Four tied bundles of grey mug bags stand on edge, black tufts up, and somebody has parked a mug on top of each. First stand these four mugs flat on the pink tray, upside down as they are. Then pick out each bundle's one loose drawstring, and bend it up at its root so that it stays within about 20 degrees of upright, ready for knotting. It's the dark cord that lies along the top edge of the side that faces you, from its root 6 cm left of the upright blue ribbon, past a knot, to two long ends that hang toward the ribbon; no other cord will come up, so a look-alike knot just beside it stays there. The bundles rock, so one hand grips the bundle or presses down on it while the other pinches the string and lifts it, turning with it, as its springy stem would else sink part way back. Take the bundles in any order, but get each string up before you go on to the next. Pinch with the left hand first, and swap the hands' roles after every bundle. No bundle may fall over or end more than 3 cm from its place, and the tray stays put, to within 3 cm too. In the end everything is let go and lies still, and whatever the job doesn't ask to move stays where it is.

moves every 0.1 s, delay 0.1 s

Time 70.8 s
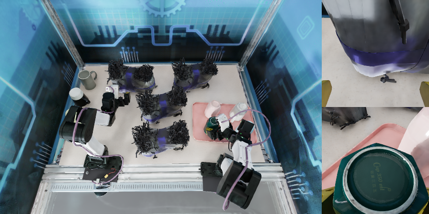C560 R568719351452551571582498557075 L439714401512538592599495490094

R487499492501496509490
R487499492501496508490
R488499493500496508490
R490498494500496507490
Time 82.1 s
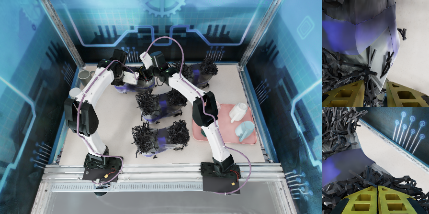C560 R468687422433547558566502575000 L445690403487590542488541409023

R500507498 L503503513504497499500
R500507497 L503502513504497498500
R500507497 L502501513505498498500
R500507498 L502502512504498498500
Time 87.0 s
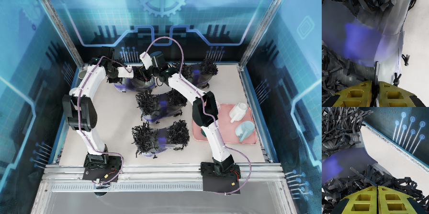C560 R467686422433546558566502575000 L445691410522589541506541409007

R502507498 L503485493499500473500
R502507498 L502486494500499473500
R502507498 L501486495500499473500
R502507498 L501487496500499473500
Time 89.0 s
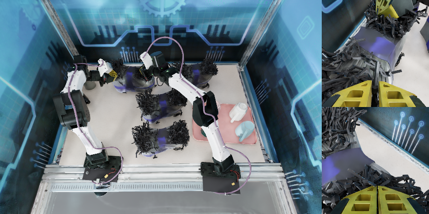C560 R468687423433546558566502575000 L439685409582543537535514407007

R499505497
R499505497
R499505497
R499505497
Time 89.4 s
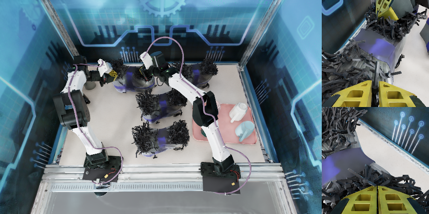C560 R468687423433546558566502575000 L439685409583542537534515407007

R499505497
R499505497 L500500500500499502514
R499506497 L500500500500499502513
R499505497 L500499499500499501508
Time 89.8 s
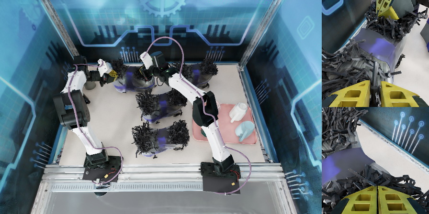C560 R468687422433546558566502575000 L439685409582542538534515407015

R500506497 L499498499
R500506498 L500498499
R500505498 L500498499
R500505498 L496495497
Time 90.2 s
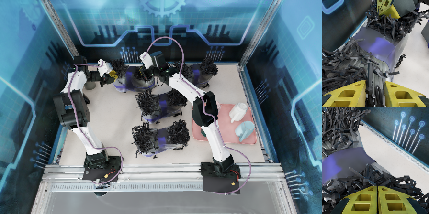C560 R468687422433546558566502575000 L439686409582543538535515408019

R500505498 L492493495
R500495499 L490492492
R500484500500500500500 L487489491
R500475500503500502500 L486488491
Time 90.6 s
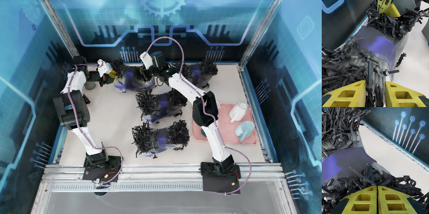C560 R468687422433547557566502575000 L437686409581544539536515408019

R499469502506500505500 L489485492
R496463503509499507500 L494482493503503499500
R496463503509499507500 L498482495503503498500
R496459503510499508500 L500484496503503498500
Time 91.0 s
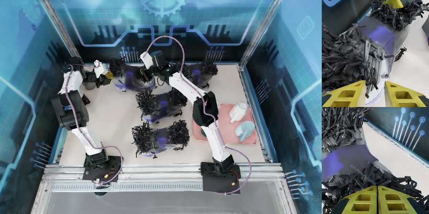C560 R469687422434549557566503575000 L433686407580546539537514408019

R496455503512499509500 L501485497503503497500
R496452503512499510500 L501484498503503497500
R496449503513499510500 L501484499504502497500
R496447503513499511500 L500484499504502497500
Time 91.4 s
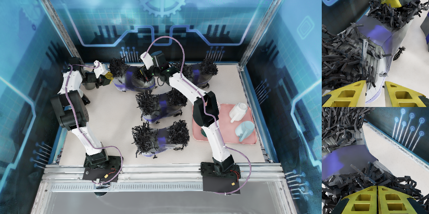C560 R469687421434548557566502575000 L433685406580546539536514408019

R496444503514499511500 L501487499503502497500
R495441504515499512500 L503488498502502497500
R495442504514499511500 L504491498502502497500
R494442504514499511500 L503496498
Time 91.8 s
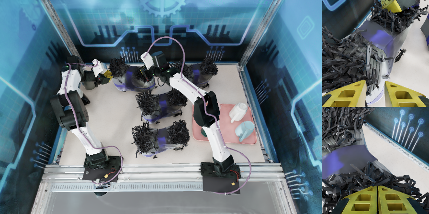C560 R469686421434547558566502575000 L433683406581545539536516408019

R495442504514499511500 L502498499
R494442504514499511500
R494442504514499511500
R495442504514499511500
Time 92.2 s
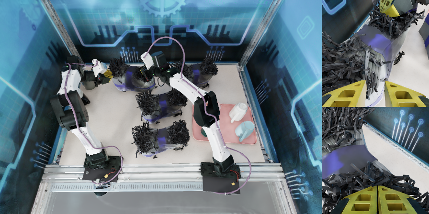C560 R469686421433547558566502575000 L433682406582543538535516408019

R495445504513499511500
R493449503513499510500
R492459502511499509500
R492472502508498506500
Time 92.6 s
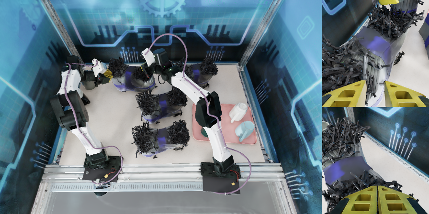C560 R470676422432539562567500574000 L433682406582543538535516408019

R492485501505498504500
R494494500503499502500
R495497500
R497499500
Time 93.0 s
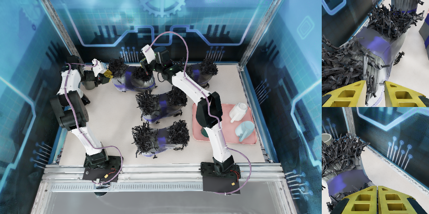C560 R470672423430534563567499574000 L433682406582543538535516408019

R498502500
R498503499
R498503499
R498503499
R498504499
R498504499
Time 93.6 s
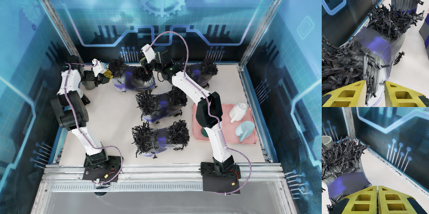C560 R469671423430532564567499574000 L433682406582543538535516408019

R498504499
R499504500
R500504500
R500505501
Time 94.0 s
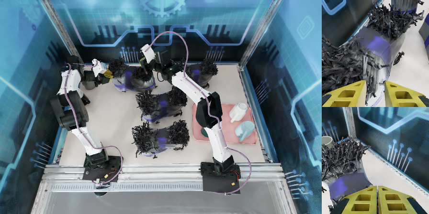C560 R469671423430532564567499574000 L433682406582543538535516408019

R500505501
R500505500
R515504497501496497506 L511491503
R530504494504493495506 L522481506499499500500
R541503490507490492506 L530473509
R538492494508493495505 L524476509
R538479494512491496506 L521475513501497500500
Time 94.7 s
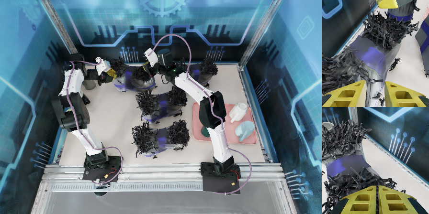C560 R476677421429538559563496578001 L440678405583543536534513407019

R537478489513489496506 L521472517501496500500
R542486484513487494505 L527467520502495500500
R535489488510489495500 L524468518503497501500
R537492489511489495505 L524468518504496500495
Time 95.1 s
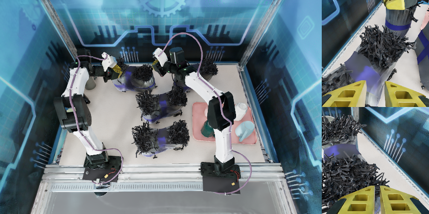C560 R487674419426536556556487582004 L449673407583543535535509407019

R538495486511488494500 L524469519503495500495
R543499482511486493500 L530469520503495500500
R535496485509489494500 L525471518504496500500
R535497484509489494500 L526473520504495500500
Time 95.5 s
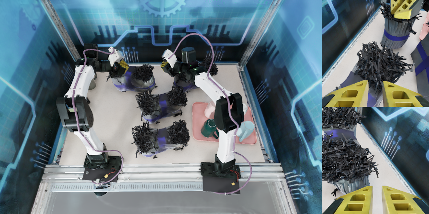C560 R500674418423535553547477585008 L458667410583543535535507407015

R536503481509487493500 L527477522503494500500
R541510478508486492500 L534477524503494500500
R535510481505489493500 L528481522504496500500
R535512480505489493506 L528490526502495499500
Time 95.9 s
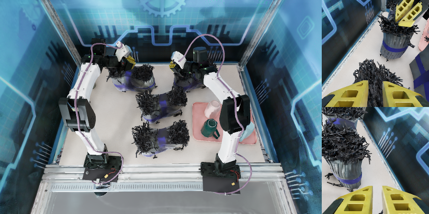C560 R511674417420534550538465586008 L468660411583543536536508407015

R535514477505487493506 L530499529501494499500
R539517474505486492500 L538503532500494499500
R532514478503489494500 L531503528501495499500
R530515477503489494500 L530503530502494499495
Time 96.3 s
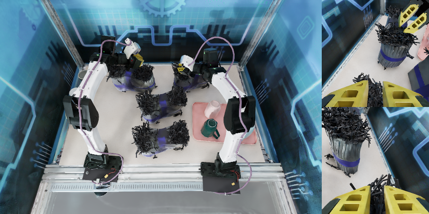C560 R523677415418536546528456585014 L479659413583543535537505407015

R528516474503488494500 L531505531503493499495
R532519473503487494500 L538508533503493499500
R526516476500490496500 L531507528503495499500
R525516476500490496505 L531506529504494498500
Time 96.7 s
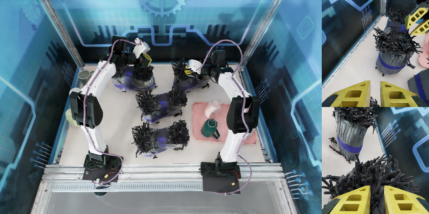C560 R533681413417538542518448583014 L489662416582544536538503408010

R523518475500489496505 L533505532504493498500
R527520475500489496500 L540506534505493497500
R522517479499492498500 L534504529505495498500
R512519484498492498500 L533506528504495498500
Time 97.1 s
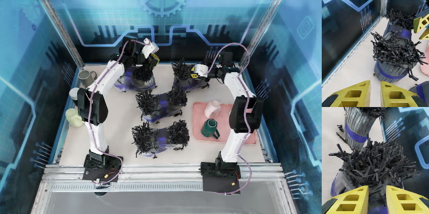C560 R541684410417540539510442581018 L499665419582544536540501408010

R502523487497492499500 L534505530504494497500
R500528490496492499500 L541506532505493497500
R499525491495494500500 L534507526504495497500
R499520490494495501500 L536509526503495497500
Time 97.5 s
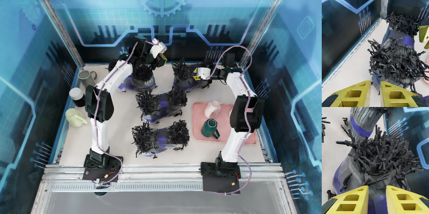C560 R544687409417542536503438578018 L509668423582544537541500409010

R499513489493497502500 L536507529504494497500
R499512489493497503500 L542508531504493497500
R499512489492498503500 L534508525504494497500
R499512489492498503500 L533514522502494499495
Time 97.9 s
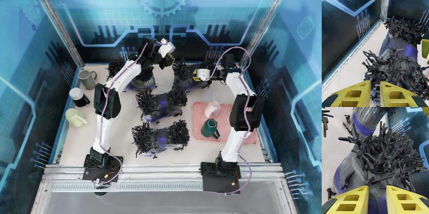C560 R544689409416542535501437577018 L519671426582544538542500409010

R500512491492499502500 L529516523501494500495
R500511492493499502500 L528516524501494501500
R501509495495500501500 L520519517499495501500
R501506497497500501500 L510526511497495505500
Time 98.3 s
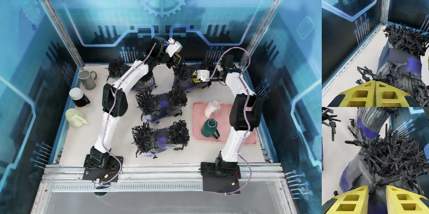C560 R543690407415542532501441580018 L528672429581543540544500410000

R501504498 L503528510496495507500
R501503498 L502526511497496507500
R500503499 L502526509499497505500
L503528508500497504500
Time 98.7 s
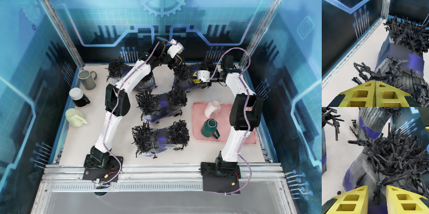C560 R543691407415542531501442582018 L529675430579548539545498411000

L503528508501498503500
L504522508502498502500
L505512509505498500500
L505508509507498499500
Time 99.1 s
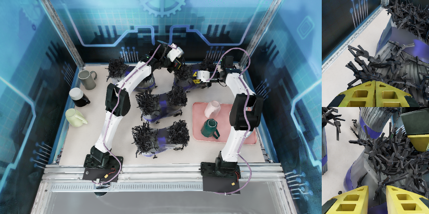C560 R543691406415542531501443582018 L528683429577553537546495411000

L504508508506498499500
L504507508505498500500
L504507507504498501500
L504507507503498501500
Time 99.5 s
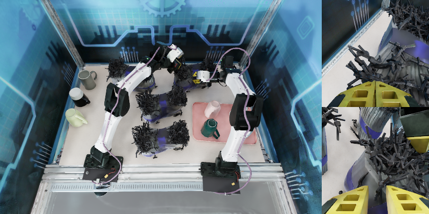C560 R543691406415542531501443582018 L528683429577551538546497411000

L504507507503498501500
L504507507503498501500
L504506507503498501500
L504506506503499501500
L503507505
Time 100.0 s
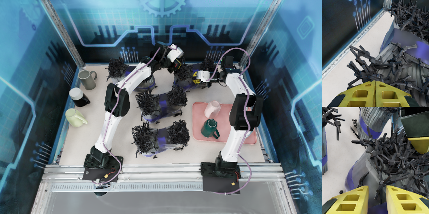C560 R543691406415542531501443582018 L528683430576551540547498412000

L503507504
L502508503
L501508502
L500508501
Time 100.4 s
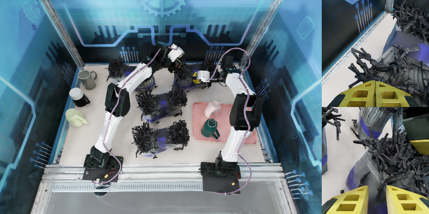C560 R543691406415542531501442582018 L529683431576549542548501412000

L500507499
L500507499
L499507498
L499506498
L499506498
L499506498
L499506498
L499505498
L499505498
L499505498
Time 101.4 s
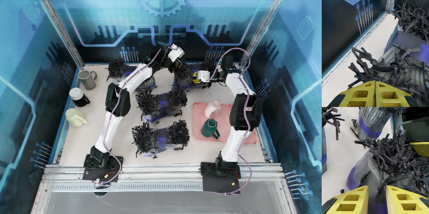C560 R543691407415542531501442582018 L529683431576549542548502412000

L499505497
L499505498
L499505498
R499502505500502500500 L498505498
R497503509500504500500 L496505498
R497504511499505500500 L496504498
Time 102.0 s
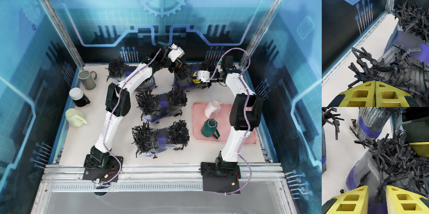C560 R543691407415542531501442581018 L529683431577549542548501412000

R496505511499505499500 L496504498
R494505510499504499500 L497504498
R493506509499503499500 L497504498
R493506508 L497504498
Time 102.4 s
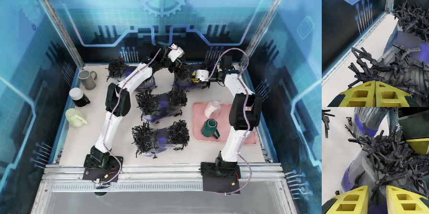C560 R542692409415541534504442581018 L529683431577549542547501412000

R494507507 L497504498
R495505506 L498504498
R496504505 L498503498
R498503504 L497503498
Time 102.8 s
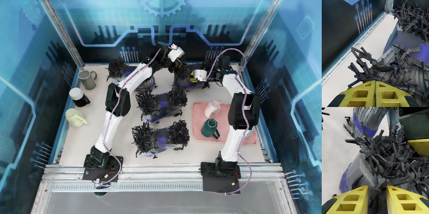C560 R540693410415541534504442581018 L529683431577549541547501412000

R499503504 L497503498
R499503503 L498503498
R499503503 L497503498
R499502502 L497503499
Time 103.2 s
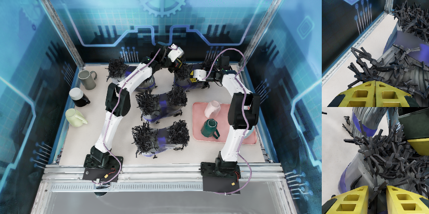C560 R540693411416541535505442581018 L529683431577548541547501412000

R500501502 L497503499
L497503499
L497503499
L497503498
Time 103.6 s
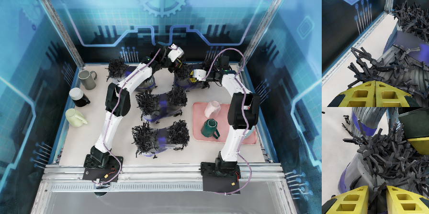C560 R540694411416542535505442582018 L529683431577548541547501412000

R500501501500500499495 L497503498
R500500501500500500495 L497503498
R500500500500500500493 L497503499
R500500500500500500494 L497503499
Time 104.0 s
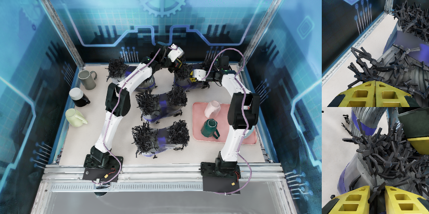C560 R540694411416542535505442581013 L529683431577548541547501412000

R500500500500500500495 L497503499
R500500500500500500495 L497503499
R500500500500500500495 L497503499
R500501500500500500495 L497503498
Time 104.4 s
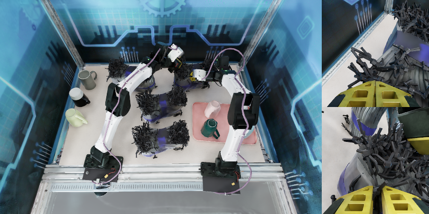C560 R540694411416542535505442581007 L529683431577548541547501412000

R501501500500500500495 L497503499
R500501500500500500495 L497503498
R500501500500500500506 L497503498
L497503498
L497503498
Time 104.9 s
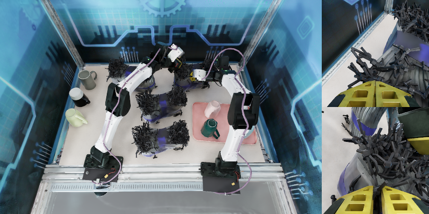C560 R540694411416542535505442581007 L529683431577548541547501412000

L497503498
L497503499
L497503499
L497503498
L497503498
R501500499500500495500 L497503498
R502501498499501490500 L497503499
R502499497500501482500 L497503498
R502498497501501476500 L497503498
R502497497501501473500 L497503498
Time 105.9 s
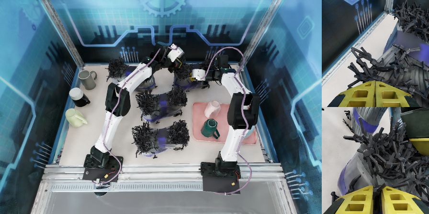C560 R540694411420548535501441581007 L529683432577548541547501412000

R503496497502501472500 L498503498
R504495497503501473500 L499503497
R504493497503500473500 L499503497
R504493497503500473500 L499503497
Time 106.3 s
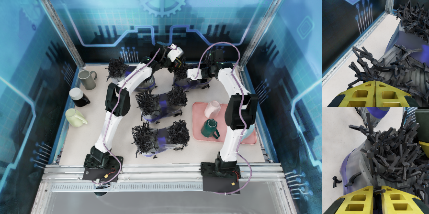C560 R539693412435566537486441580007 L528683432577548541547501412000

R503493496503500473500 L499503497
R503493496503500474500 L499503497
R503493496503499474500 L499503497
R502493496503499474500 L499503497
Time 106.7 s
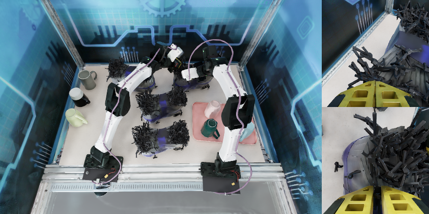C560 R539692411454579540471444578007 L528683432577548541547501412000

R502493496503499474500 L499503497
R501493496503499474500 L499503497
R501493496503499474500 L499503497
R500494496503499474500 L499503497
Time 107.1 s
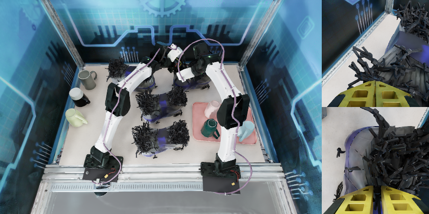C560 R538691411475587542458451576007 L529683432577548541547501412000

R500494496503498474500 L499503497
R498494496502498475500 L499503497
R497494496502498476500 L499503497
R498495496501498483500 L499503497
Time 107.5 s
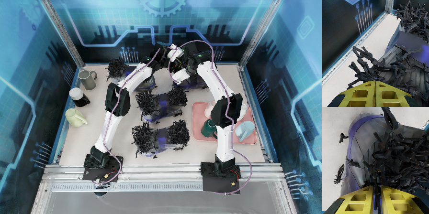C560 R537690411500589545445462575007 L529683432577548541547501412000

R497496497501497488500 L499503497
R494496498501496492500 L499503497
R494496498500496494500 L499503497
R494496498500496496500 L499503497
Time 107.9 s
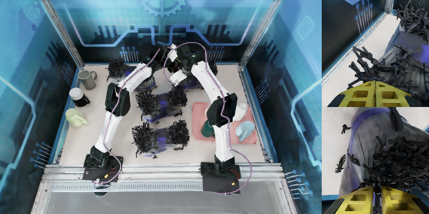C560 R537690411509588547442467574007 L529683432577548541547501412000

R495497498500496498500 L499503497
R495497498500496499500 L499503497
R495497498499496500500 L499503497
R494497498499496500500 L499503497
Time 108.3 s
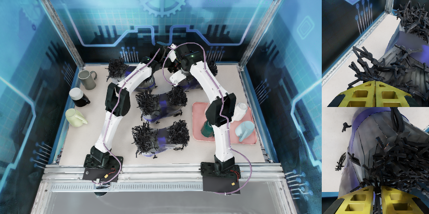C560 R537690411511587547441468574007 L529683432577548541547501412000

R495497498500497500500 L499503497
R495497498 L499503497
R495497498 L499503497
R495497498 L499503497
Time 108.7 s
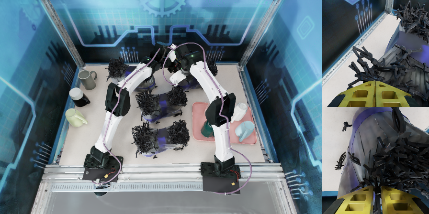C560 R537690411512588547439469573007 L529683432577548541547500412000

R495497498 L499503497
R496497498 L499503497
R496497499 L499503497
R496498499 L499503498
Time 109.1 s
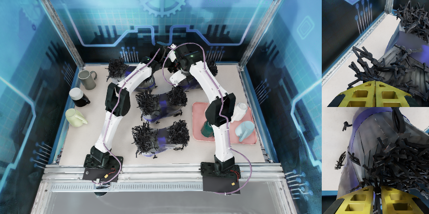C560 R537690411512587547439469573007 L528683432577548541547500412000

R496498499 L499503498
R497498499 L499503498
R497498499 L499503498
R497498499 L499503498
R497498499 L499503498
R497498499 L499503498
R498498499 L499503498
R496498499 L499503498
R494498499 L499503498
R492497498 L499503498
R491497498 L499503498
R492498499 L499502498
R497499500 L499503498
R504496502 L499503498
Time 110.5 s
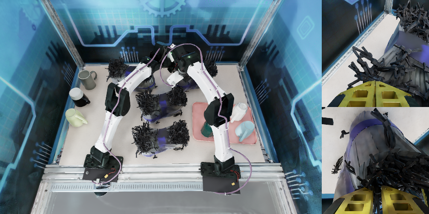C560 R532690410509588547436469571008 L528683432578548541546500411000

R507494502501503500500 L499503498
R507495502501504500500 L499503497
R508496503501504500500 L500503497
R508496503501504500500 L499503497
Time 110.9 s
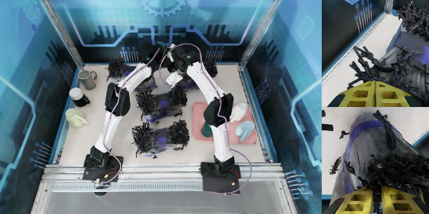C560 R532690410509588547436469570007 L528683432578548541547500411000

R507496503501503500500 L499503497
R507497503501503500500 L499503497
R507497503501503500500 L499503497
R506497503501503500500 L499503497
